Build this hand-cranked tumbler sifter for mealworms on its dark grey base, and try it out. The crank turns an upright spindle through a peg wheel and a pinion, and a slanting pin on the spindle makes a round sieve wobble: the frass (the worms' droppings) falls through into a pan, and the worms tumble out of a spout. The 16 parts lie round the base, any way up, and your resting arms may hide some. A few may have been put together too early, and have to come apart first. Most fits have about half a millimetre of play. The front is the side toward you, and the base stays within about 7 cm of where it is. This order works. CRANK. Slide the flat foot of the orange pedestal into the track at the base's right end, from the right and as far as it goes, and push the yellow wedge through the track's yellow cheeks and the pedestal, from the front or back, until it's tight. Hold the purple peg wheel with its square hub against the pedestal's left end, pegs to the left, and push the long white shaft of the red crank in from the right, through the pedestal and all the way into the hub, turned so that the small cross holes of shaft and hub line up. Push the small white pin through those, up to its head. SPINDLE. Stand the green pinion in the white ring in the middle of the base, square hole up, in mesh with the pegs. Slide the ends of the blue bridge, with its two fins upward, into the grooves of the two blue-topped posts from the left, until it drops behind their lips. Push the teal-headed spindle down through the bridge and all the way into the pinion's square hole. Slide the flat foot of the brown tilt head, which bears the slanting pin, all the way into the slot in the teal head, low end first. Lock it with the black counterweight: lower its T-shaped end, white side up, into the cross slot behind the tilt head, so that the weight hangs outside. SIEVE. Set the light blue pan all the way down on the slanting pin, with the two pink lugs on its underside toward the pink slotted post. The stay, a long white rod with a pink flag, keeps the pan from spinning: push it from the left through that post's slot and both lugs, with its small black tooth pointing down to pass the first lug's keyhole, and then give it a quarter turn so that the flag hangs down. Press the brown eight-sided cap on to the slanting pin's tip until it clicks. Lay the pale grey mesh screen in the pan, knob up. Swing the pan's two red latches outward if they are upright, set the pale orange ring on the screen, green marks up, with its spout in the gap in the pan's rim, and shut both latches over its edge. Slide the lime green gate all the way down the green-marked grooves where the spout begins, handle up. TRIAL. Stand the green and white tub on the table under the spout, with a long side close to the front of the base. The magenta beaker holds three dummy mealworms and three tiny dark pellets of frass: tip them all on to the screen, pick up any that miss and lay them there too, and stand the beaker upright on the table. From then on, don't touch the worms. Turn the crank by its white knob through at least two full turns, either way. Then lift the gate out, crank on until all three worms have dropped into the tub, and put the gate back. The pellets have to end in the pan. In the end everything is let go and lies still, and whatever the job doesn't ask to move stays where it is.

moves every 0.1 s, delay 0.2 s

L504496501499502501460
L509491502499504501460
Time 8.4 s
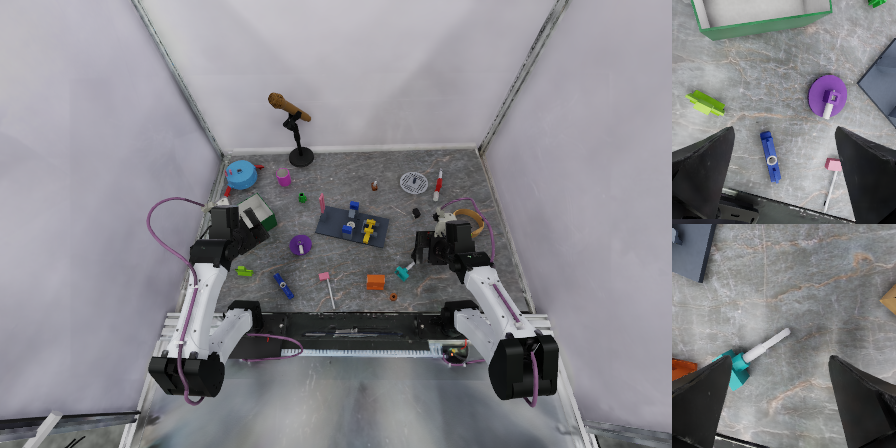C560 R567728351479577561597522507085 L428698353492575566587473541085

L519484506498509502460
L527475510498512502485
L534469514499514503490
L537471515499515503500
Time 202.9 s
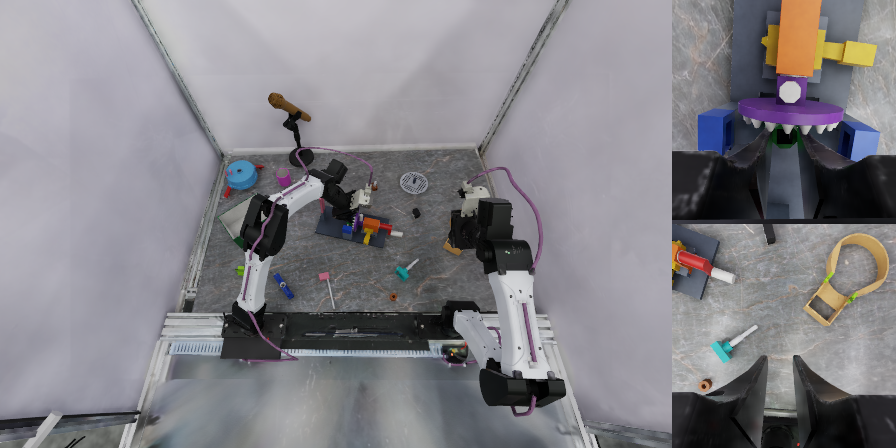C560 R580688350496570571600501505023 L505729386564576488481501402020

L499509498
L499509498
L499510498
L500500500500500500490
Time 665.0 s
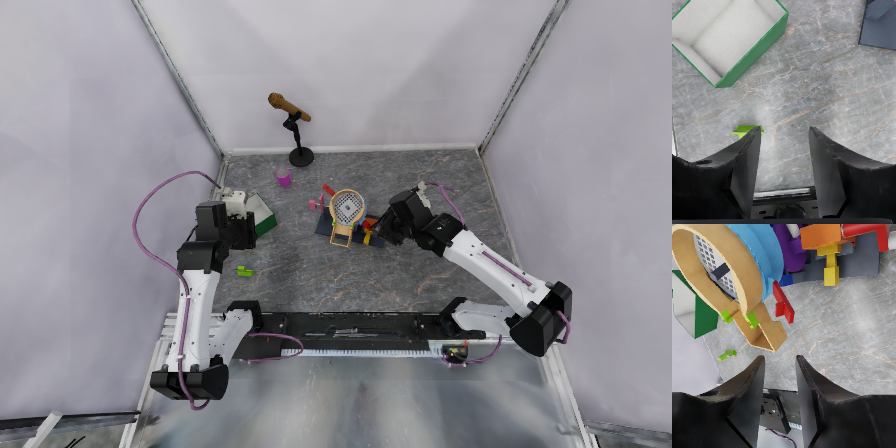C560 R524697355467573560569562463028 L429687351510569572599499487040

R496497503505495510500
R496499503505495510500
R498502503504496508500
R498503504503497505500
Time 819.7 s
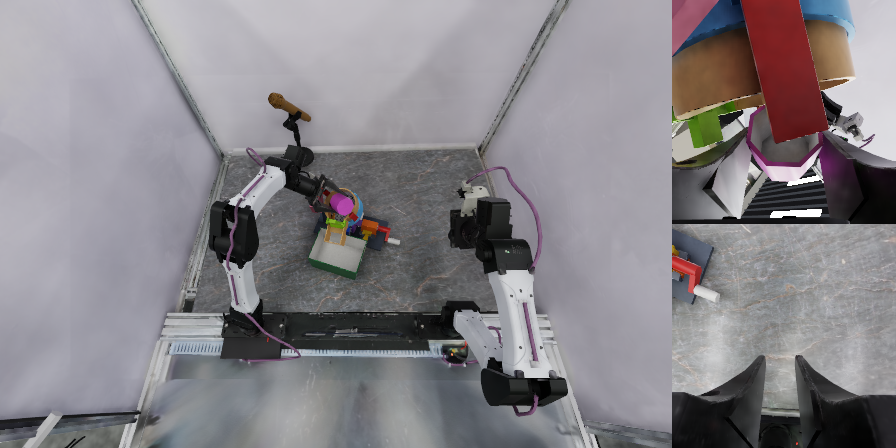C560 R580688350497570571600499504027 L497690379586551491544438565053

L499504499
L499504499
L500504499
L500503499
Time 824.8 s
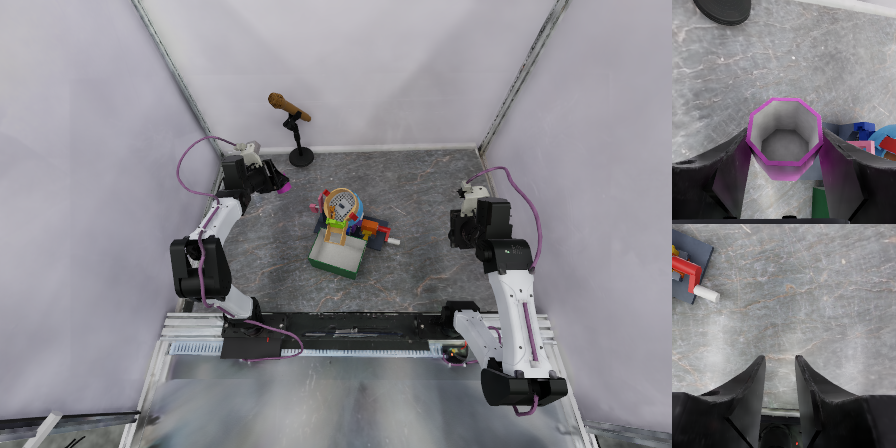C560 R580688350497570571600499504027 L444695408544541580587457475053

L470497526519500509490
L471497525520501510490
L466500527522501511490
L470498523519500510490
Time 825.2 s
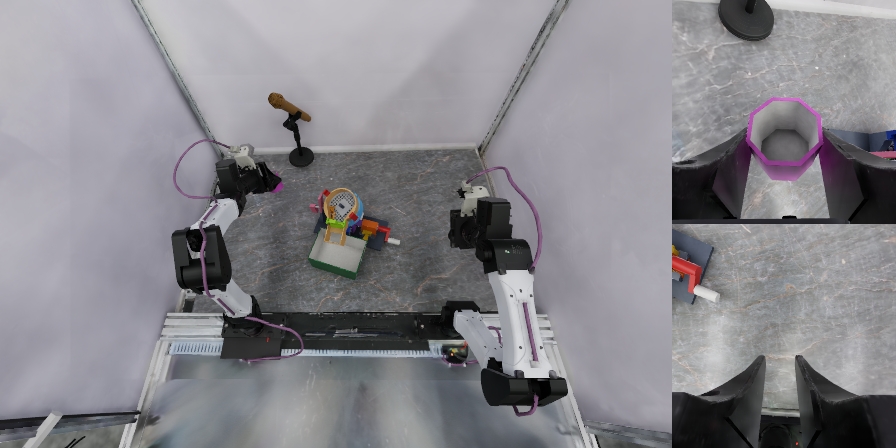C560 R580688350497570571600499504027 L436700414542536583588463471053

L470499521519500511490
L471498520520500512490
L466502522521500513490
L470500518518500511490
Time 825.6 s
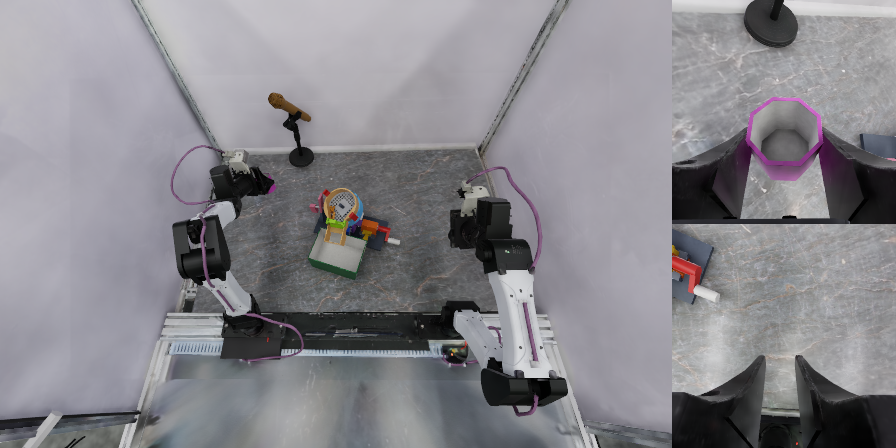C560 R580688350497570571600499504027 L427708418541532586590471468053

L469502516517500512490
L470501515519500513490
L467505516520500514490
L473502513517499512490
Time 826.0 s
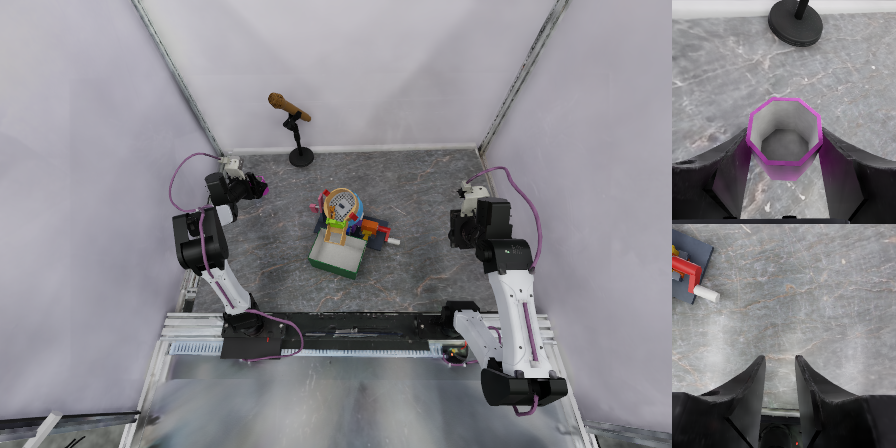C560 R580688350497570571600499504027 L419715420539528588592479466053

L474504511516499512490
L477499510517500512490
L476500510518500513490
L479501508515499511490
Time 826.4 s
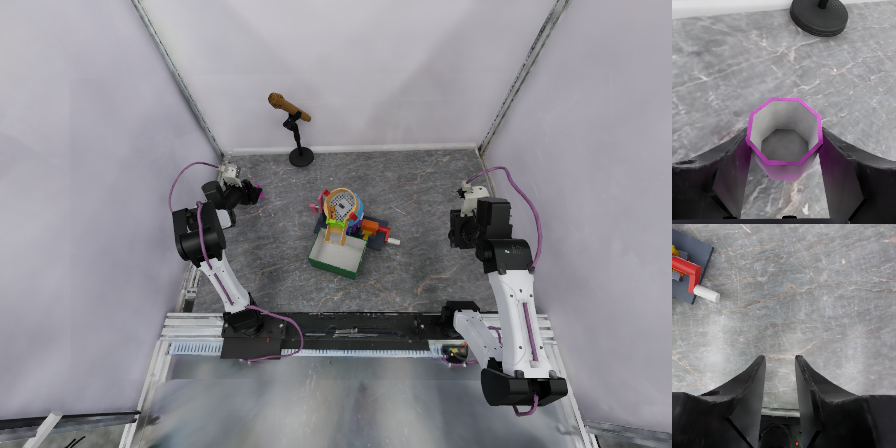C560 R580688350497570571600499504027 L412723421537524590593487465053

L482499507513499510490
L486493508513500509490
L488491509513500509490
L487493508511499508490
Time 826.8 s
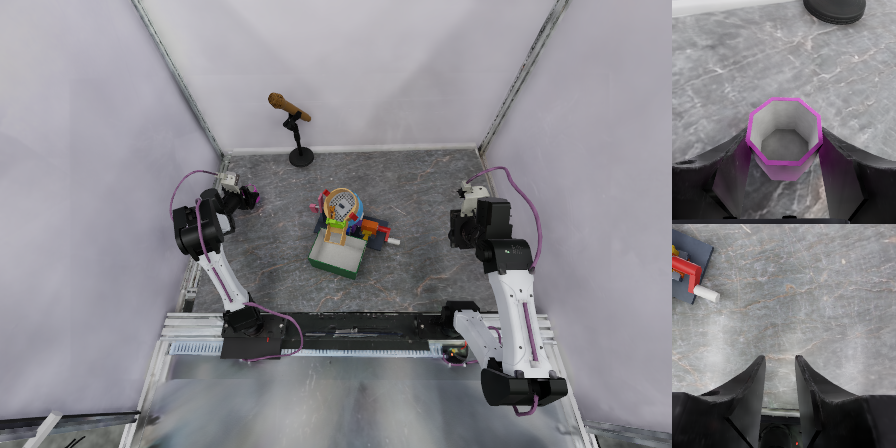C560 R580688350497570571600499504027 L407730421537521591593493464053

L488492507510498507490
L490491507510498507490
L490491507510498507490
L491492507509498506490
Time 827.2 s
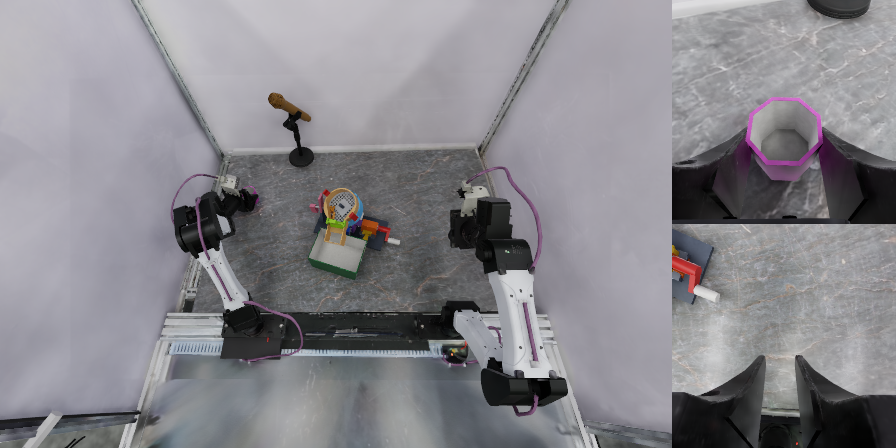C560 R580688350497570571600499504027 L406733422537519591593497463053

L492493506507498504490
L493492505505498503490
L493490505505498502490
L493490505505498502490
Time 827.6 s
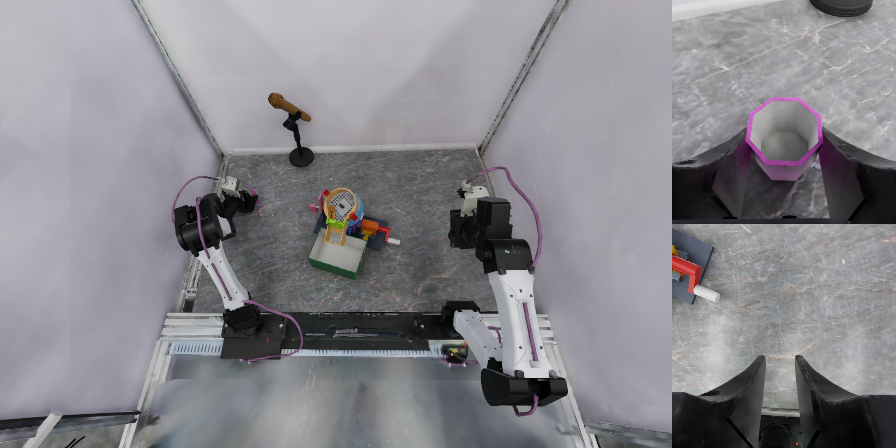C560 R580688350497570571600499504027 L405734422537518591593498463053

L493490505505498503490
L493490505505497503490
L493490505505497503490
L494491505505497503490
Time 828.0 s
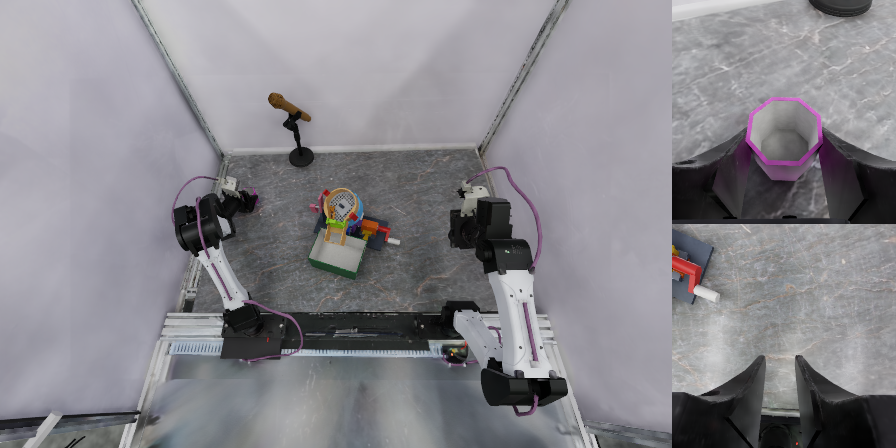C560 R580688350497570571600499504027 L405734422537517591593498462053

L494492505504498502490
L494494504503498502490
L495497503
L496498502
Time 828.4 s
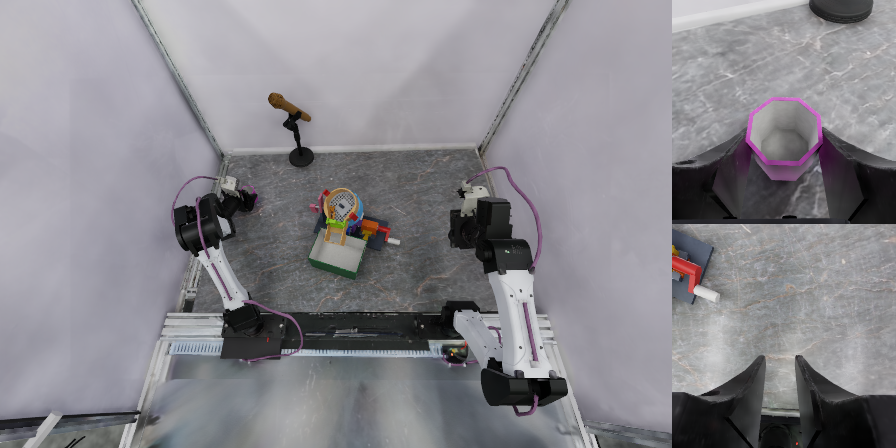C560 R580688350497570571600499504027 L405732422537515592593501463053

L498499502
hold
hold
hold
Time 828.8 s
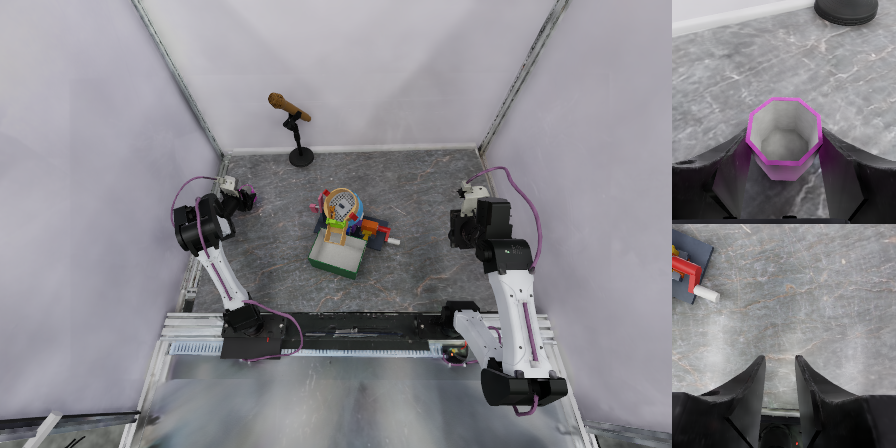C560 R580688350497570571600499504027 L404732423535514593593502464053

hold
L500500502
L500500504501499500490
L499501506
L499500507502498501490
L500498508
L500497508503499502490
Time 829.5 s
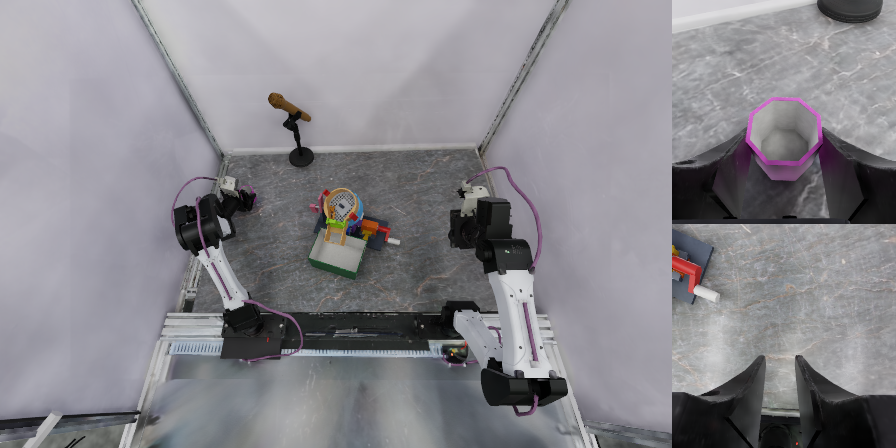C560 R580688350497570571600499504027 L403733423534515593594502465053

L502498505502500501490
L504499501501501500490
L506501497
L507503495499503499490
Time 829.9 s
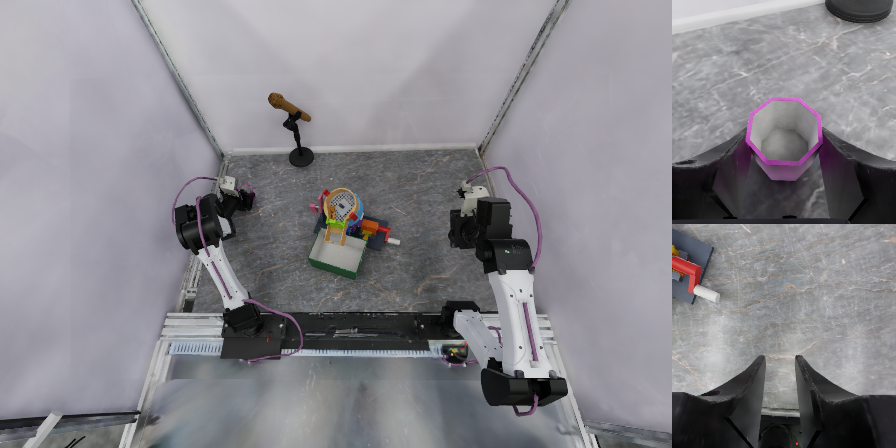C560 R580688350497570571600499504027 L402734424532514594594503467053

L507504495499503499490
L508504495499503499490
L510504495499503499490
L510504495499503499490
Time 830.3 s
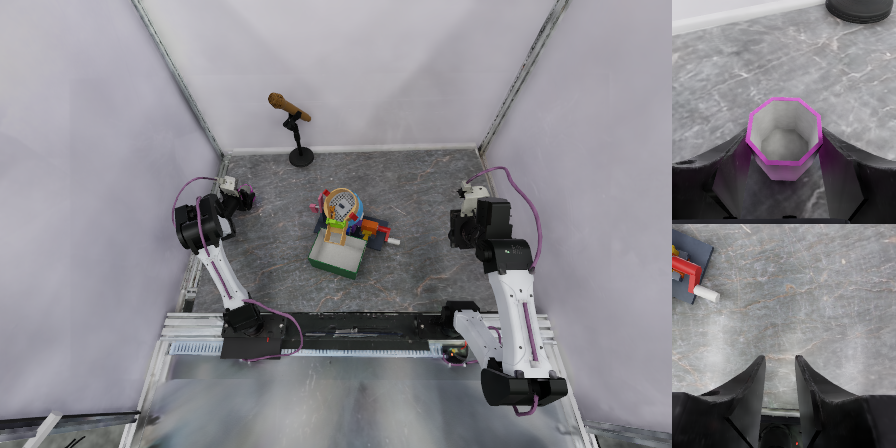C560 R580688350497570571600499504027 L402734425532514594594503467053

L509504495499503499490
L509504495499503499490
L508504495499503499490
L507504495
L505503497
L504503498
L503503499
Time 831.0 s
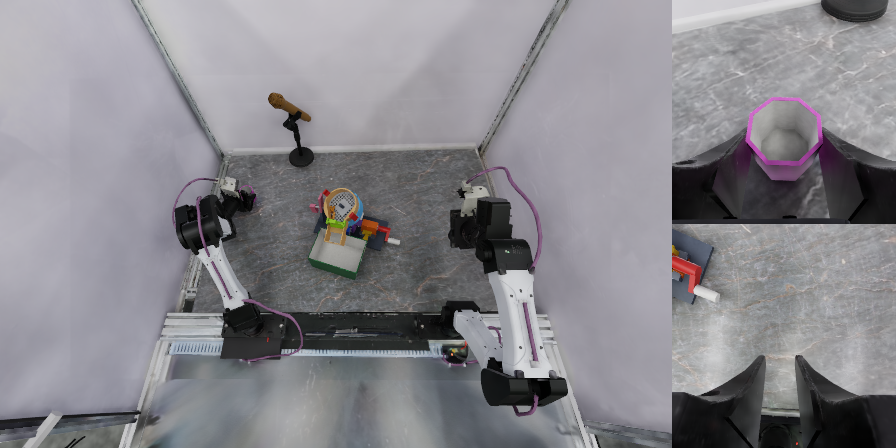C560 R580688350497570571600499504027 L403734424534514593594503466053

L502503499
L501503499
L501503499
L501503499
L501502499
L501502499
L501503499
L501503499
L501502499
L501502499
L501502499
L500500500500500500490
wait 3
L497497501501499500490
L494495501502499501490
L494495501
L495495501
L497497501501499500490
L499499500500500500490
L500500500
L500500500500500500526
L500500500500500500526
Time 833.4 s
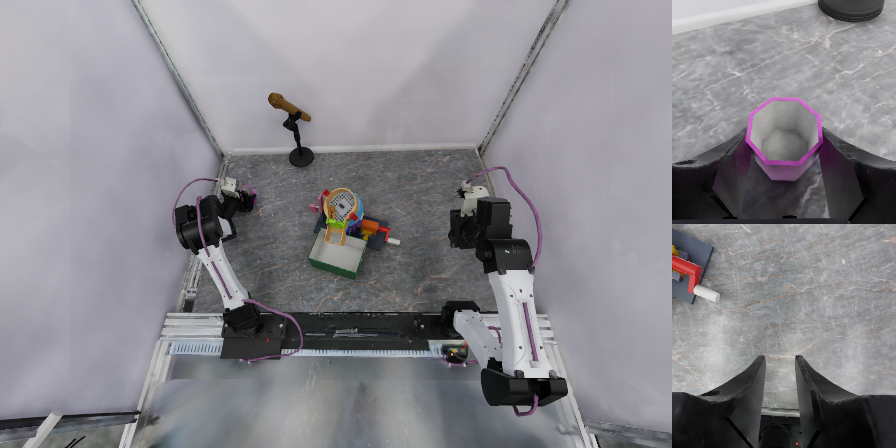C560 R580688350497570571600499504027 L403734423534514593594503465053

L500500500500500500524
L498497502
L497495503
L497494503
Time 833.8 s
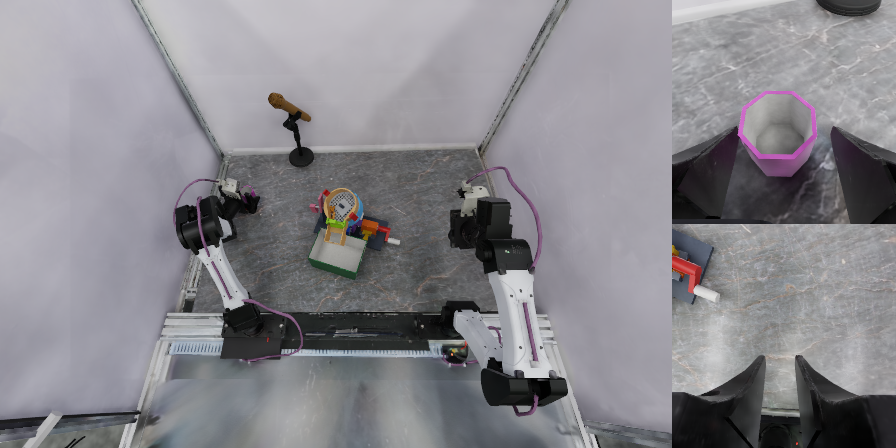C560 R580688350497570571600499504027 L404735422535515592593501464077

L497494503
L497495503
L497495503
L497495503
L497495503
L497495503
L498496503
L498497502
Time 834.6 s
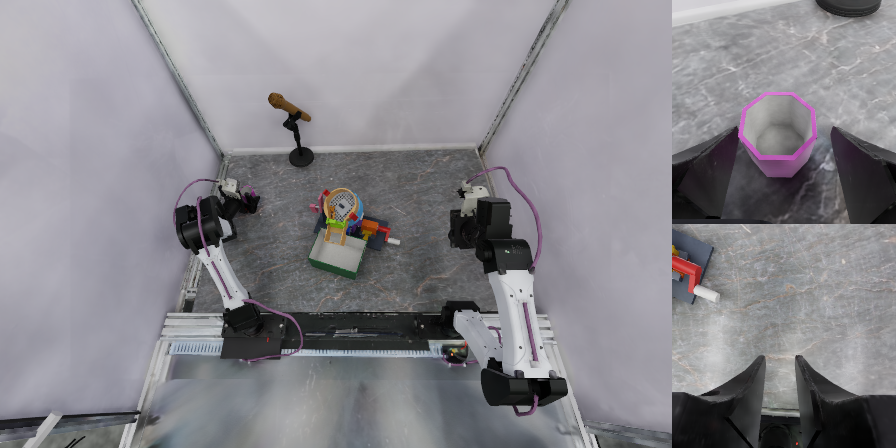C560 R580688350497570571600499504027 L404735423535515593593502464077

L498497502
L498498501
hold
hold
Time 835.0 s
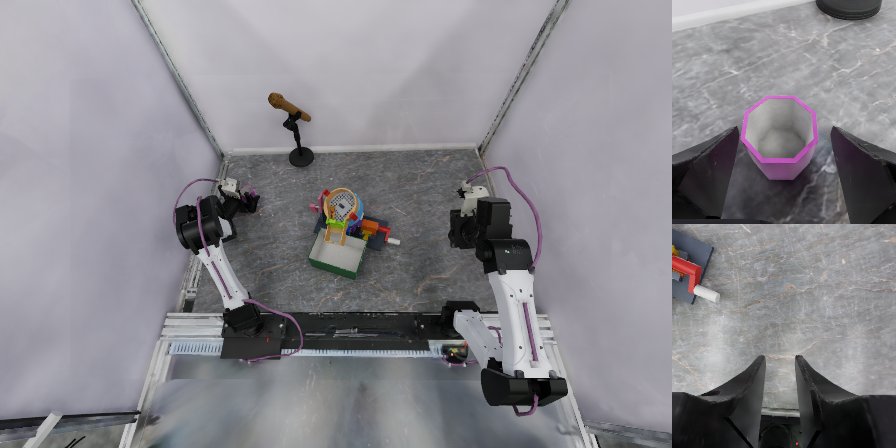C560 R580688350497570571600499504027 L404734423535514593593503464077

hold
R498504502499498500521 L497495496501500501500
R496508504497496500521 L494490492503500502500
R492514506496491499516 L492490484
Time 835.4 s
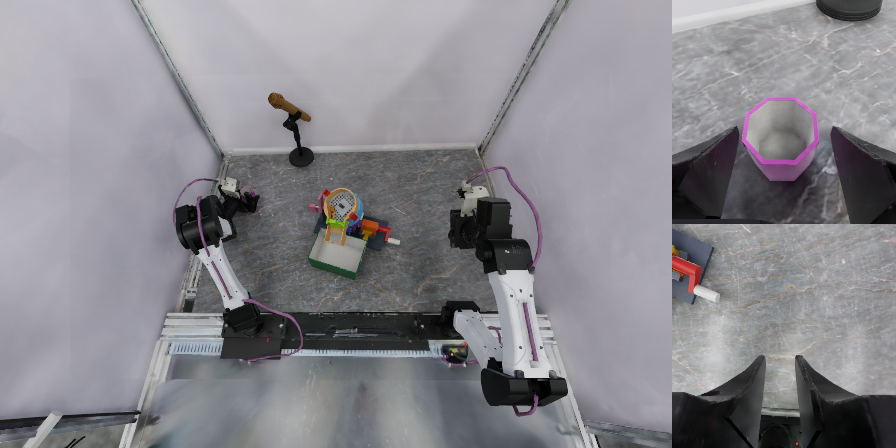C560 R580688350497570571600499504030 L403734423535514593593503464077

R488519508495486498500 L490489476
R483524510495480498500 L489488467501500501500
R480527511495475498500 L490483463
R477529513496472499500 L495473463500500501500
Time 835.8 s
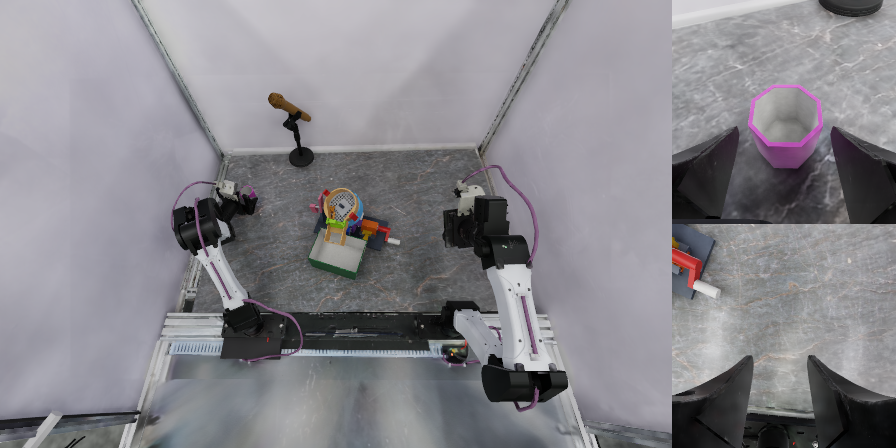C560 R579691351494573568599499510048 L401735420534514593594502465077

R475529514497470499500 L499471462499499500500
R474530514499468500500 L510467465495497498500
R473529513501467501500 L518467467491495496500
R473529512502468503500 L524470467487493494500
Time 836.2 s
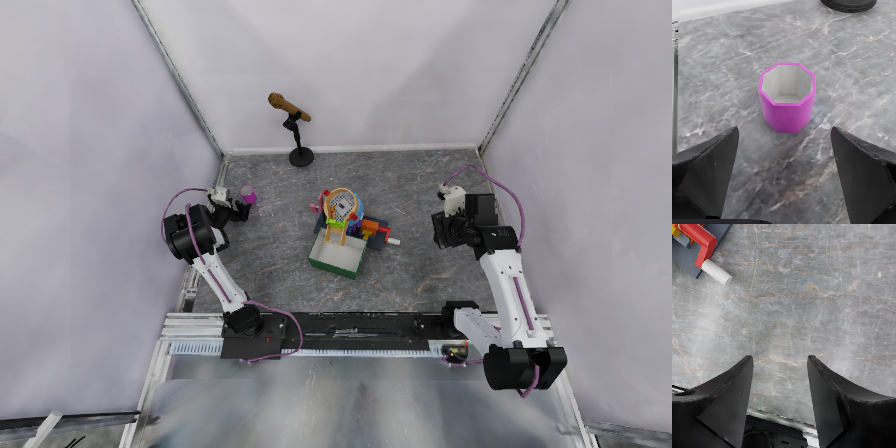C560 R573700356480578559595499532048 L398729410532514594594502467077

R473526511503468504500 L524475466484491494500
R478518509503475504500 L521491472484492494500
R478519508504475504500 L521501468481491493500
R476521507504474505500 L522508464478490492500
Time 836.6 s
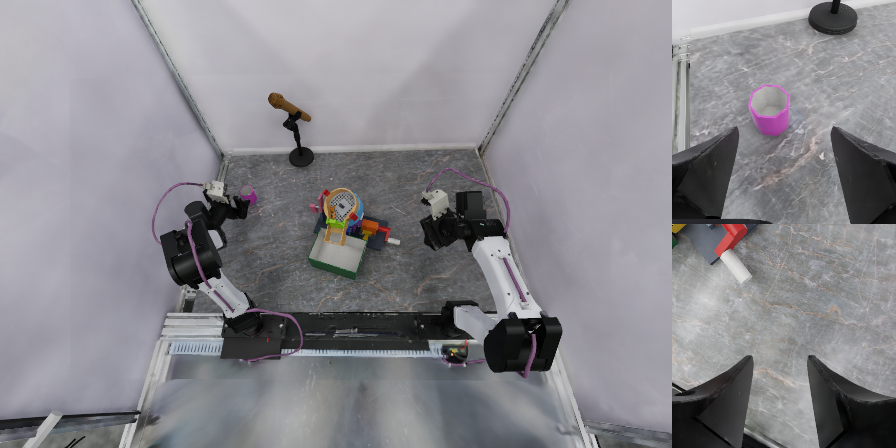C560 R567709360465579550583501556048 L403713403528516595596502471077

R479519504503478505500 L519512467480492493500
R478522503503477506500 L520500468483492495500
R477521503504477507500 L518495469484492496500
R479518502504479507500 L516498472484492496500
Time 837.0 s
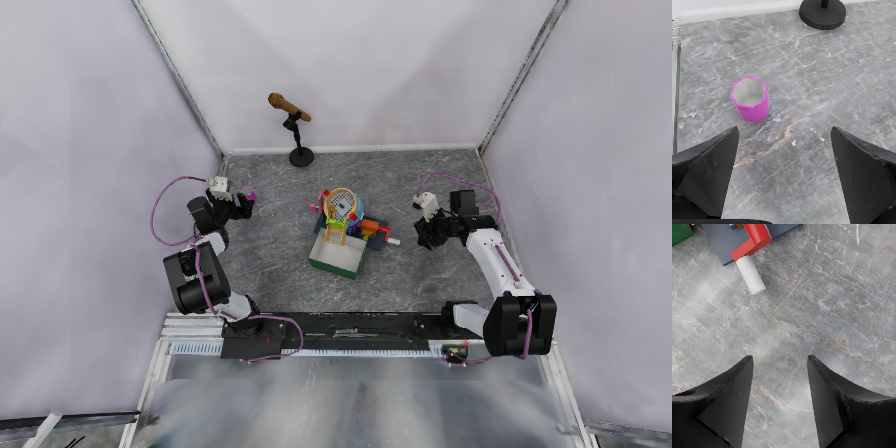C560 R562715363454578543570502571048 L409707397524525594597497476077

R478521501504478508500 L518493468485493498500
R477521500505477509500 L517491465484492499500
R479517499505480508500 L514496468485493499500
R480516498504482508500 L515493465485494500500
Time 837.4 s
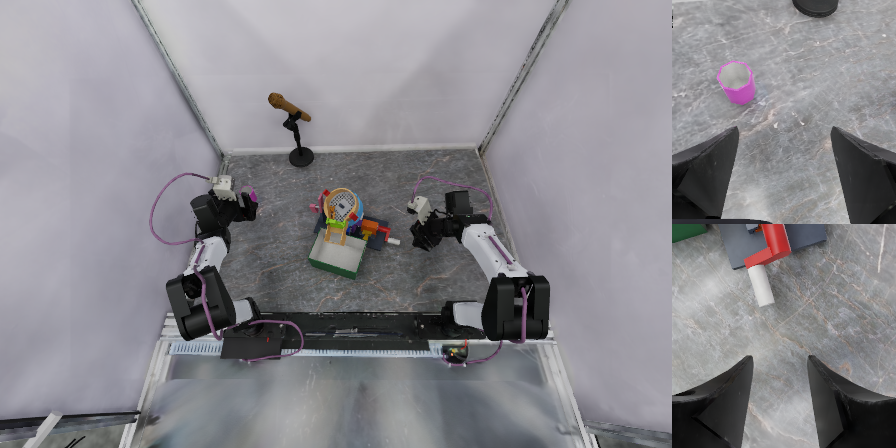C560 R557721366444574536557503582048 L415703390521534592598494480077

R480513498505483508500 L514493462484494500500
R482511497504485508500 L513497464485494500500
R484511494502487507500 L514492459485495501500
R486509493502489507500 L512492456485494502500
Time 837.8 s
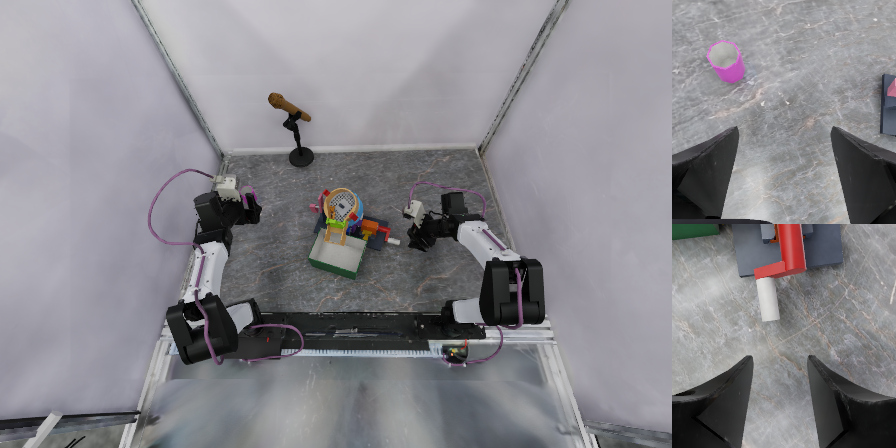C560 R553726367436570531545502589048 L421698382518543588598493484077

R487507493501490507500 L510494457485495502500
R490504493501493506500 L509492454486495503500
R492501493500495505500 L508492452485495504500
R494498493500496504500 L507494453485496504500
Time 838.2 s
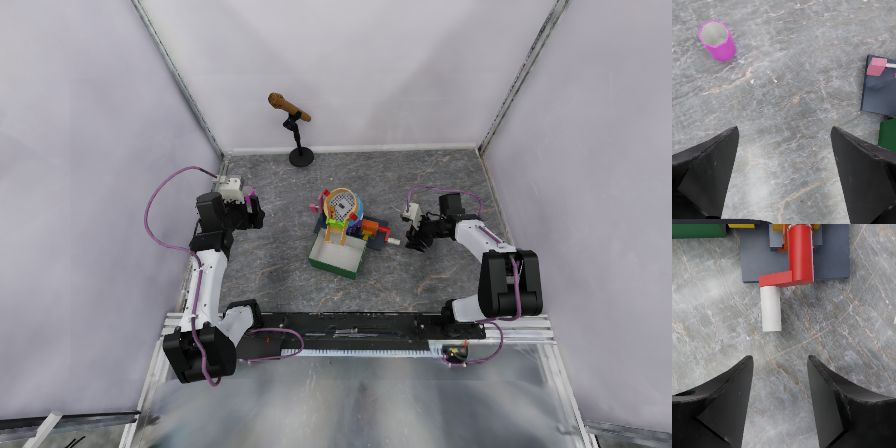C560 R550728368432568528538500593048 L426692373516551585599494485077

R495498492500497504500 L505493455487496504500
R495499492499497504500 L500497459488496504500
R495499492499497504500 L499500462488496503500
R494499491499497504500 L498500469490496503500
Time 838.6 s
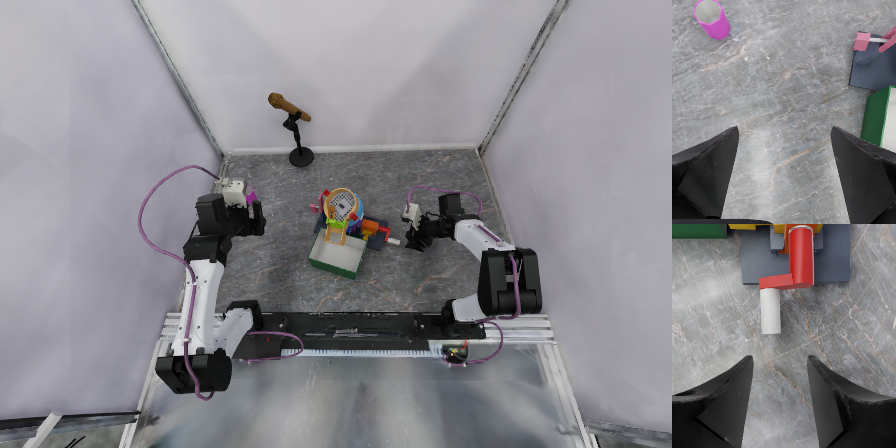C560 R550728369431567528537499593048 L429686363514558581599497485077

R494499491499497504500 L498500473492497503500
R494499491499497504500 L498500477493497503500
R495499492499498504500 L498500479494497502500
R497498495499498503500 L498500482495497502500
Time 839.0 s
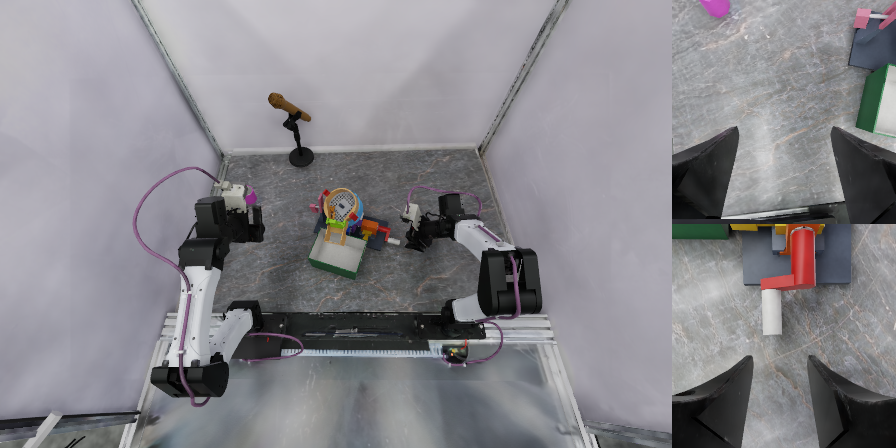C560 R549728368430566527536499593048 L430684356512563577599498486077

R498498497 L498504486495498501500
R499498498 L498508489495499501500
L498511492494499501500
L498511493495499501500
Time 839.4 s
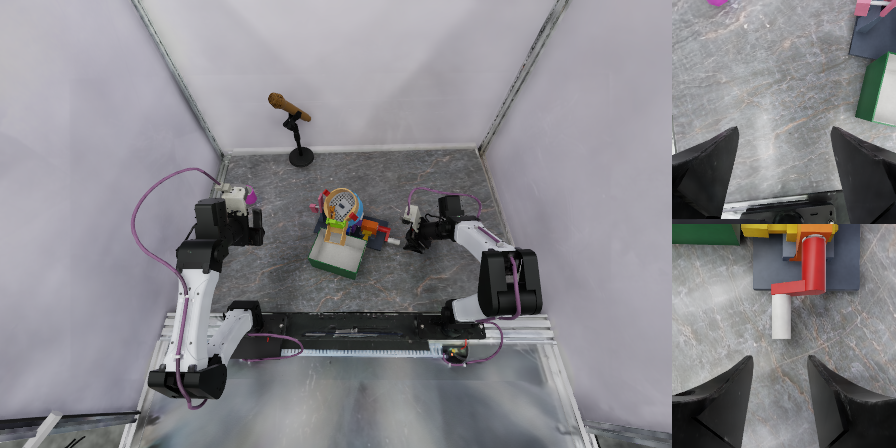C560 R548728367428564525534500594048 L430684353511566575599499486077

L497510494495499501500
L497509494496499501500
L497509493496499501500
R501499502 L498508493496499501500
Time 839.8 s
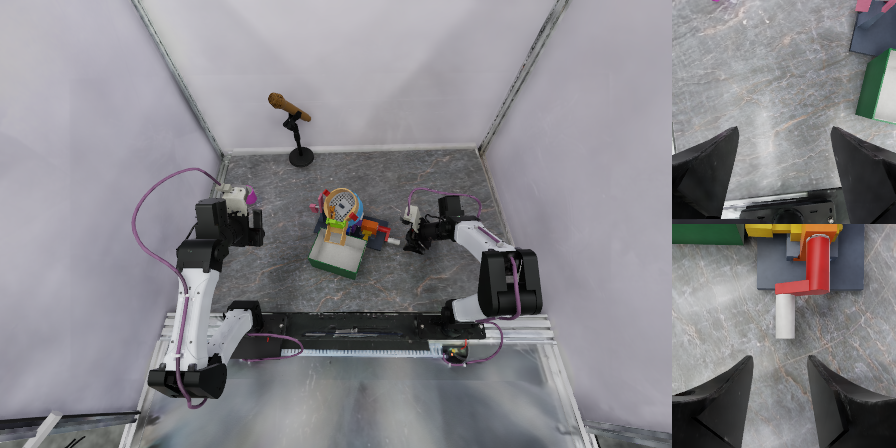C560 R548728366427564524533502594048 L430684352511567574599499486077

R501499502 L498508493496499501500
R500499502 L498508494497499501500
R500499503 L498506495
R501499503 L498505497
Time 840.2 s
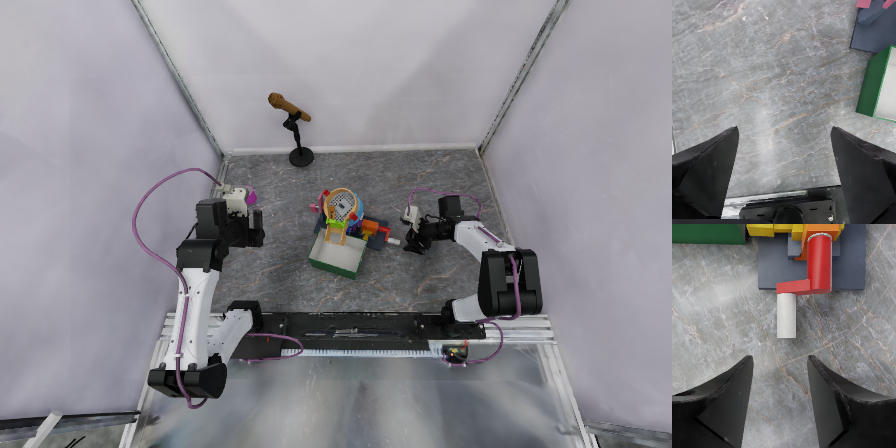C560 R548728366427564524533502594048 L430685352511568573599499486077

R501499503 L499504498
R501499503 L499503499
R500499502 L499502500
R500499502
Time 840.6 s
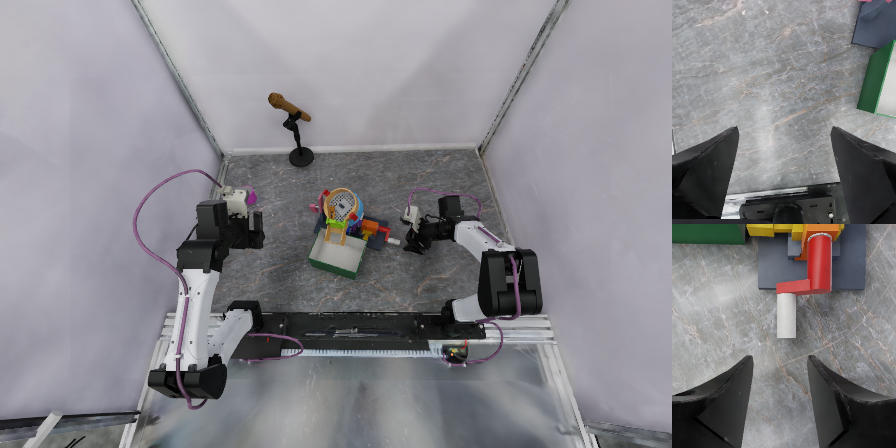C560 R548728366427564524533502594048 L430686351511569572599499487077

R500499502
R500499502
R501499502
R501499502
R501499502
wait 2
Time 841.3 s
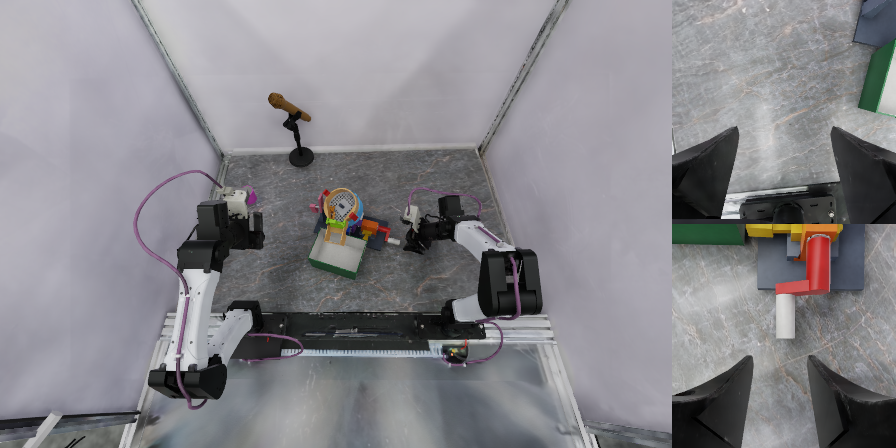C560 R548728366427564524533502594048 L430687351510569571599499487077

hold
R499503503500502499500
R497506504499503498500
R491510507500503498500
R487515508499504498500
R488515505498503499500
R489520502497503499500
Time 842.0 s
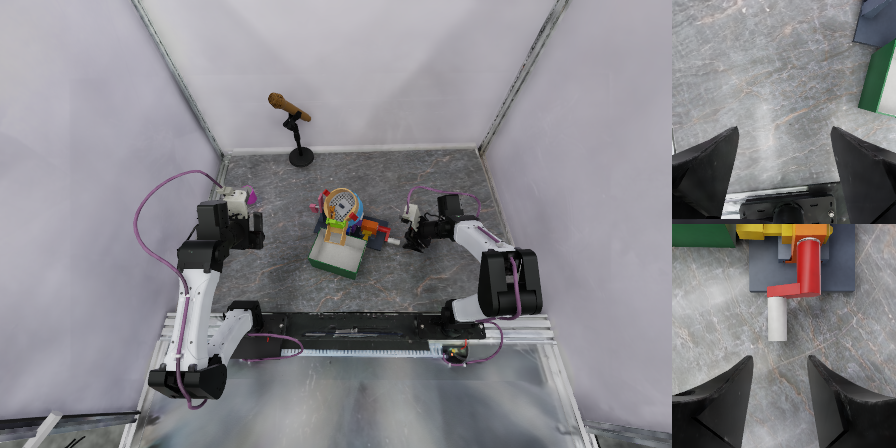C560 R547728368429565527535499594048 L430687351510569571599499487077

R491521499496503500500
R490522497496502500500
R491523495495502500500
R493522494495502499500
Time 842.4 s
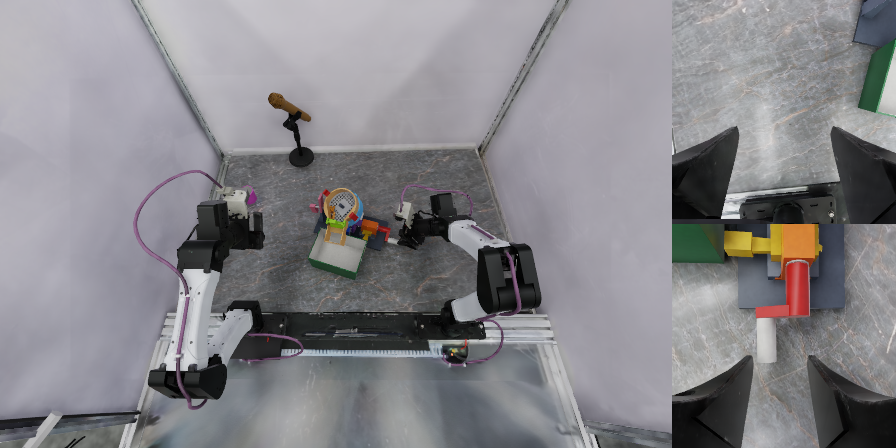C560 R543729372429564530535496593048 L430687351510569571599499487077

R493521494495502499500
R494521492495502499500
R495518491495500500500
R496516489495499501500
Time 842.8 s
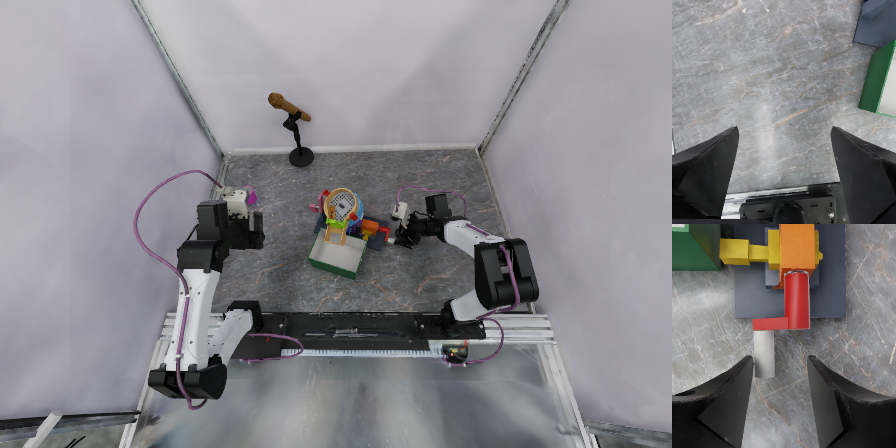C560 R541731373429564530536496593048 L430686351510569571599499487077

R497515489495499501500
R497514489496499501500
R497513488496499501500
R497514488495499501500
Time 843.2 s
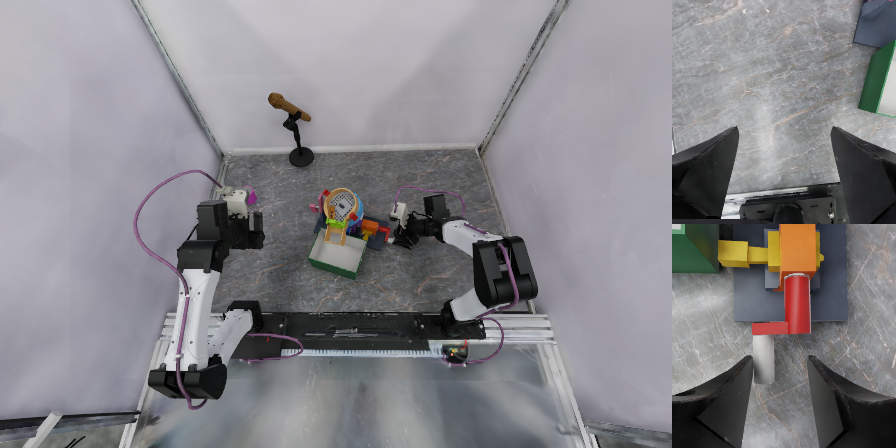C560 R540731374429564530536496593048 L430686351510569572599499487077

R497514487495499501500
R497514487495499501500
R497512488495499501500
R497507492497499501500
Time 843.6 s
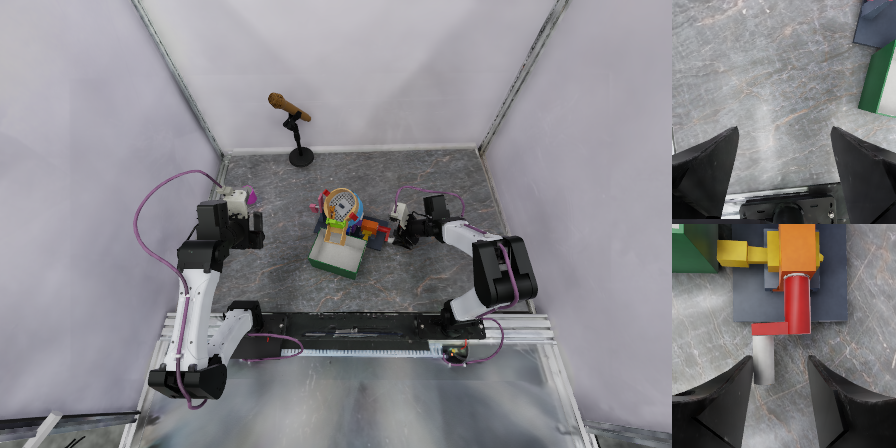C560 R540732373429564530536496593048 L430686351510569572599499487077

R498502497
hold
hold
hold
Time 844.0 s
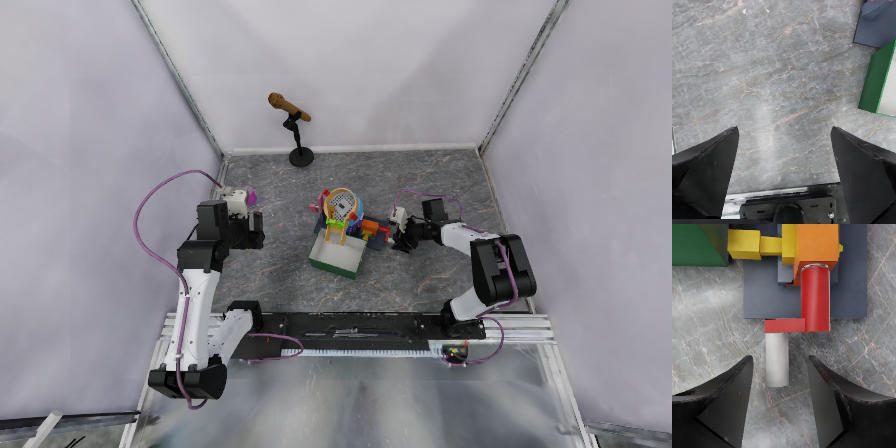C560 R540735371428564527535499594048 L430686351510569572599499487077

R500500500499500500460
R501500500499500499460
R501500500499501499464
R501500500500501499484
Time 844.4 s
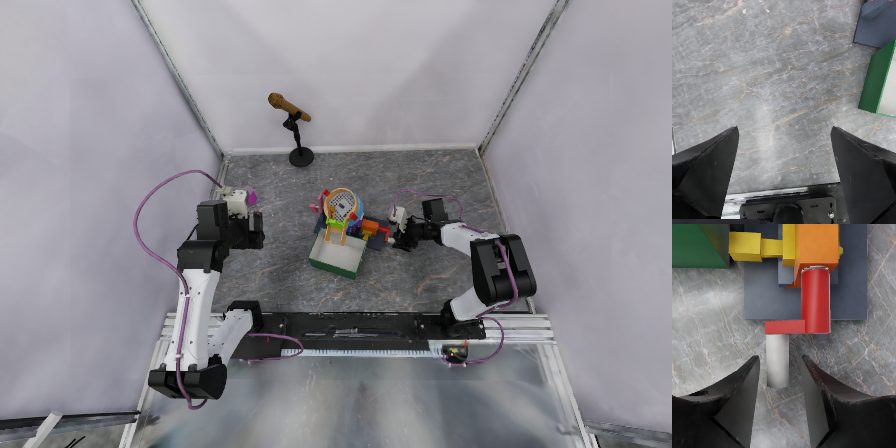C560 R539735371428564527535500594027 L430686351510569572599499487077

R501500500500501499484
R501500501500500499484
hold
hold
